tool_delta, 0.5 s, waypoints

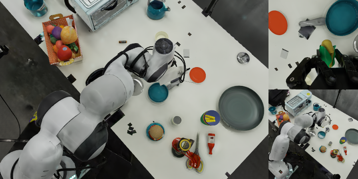R 150 1068 357, 11 99 5, -91 12 -40, 44. Camera 1179, 0 97 23, 100 0 0

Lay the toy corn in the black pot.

R382595458488502538460
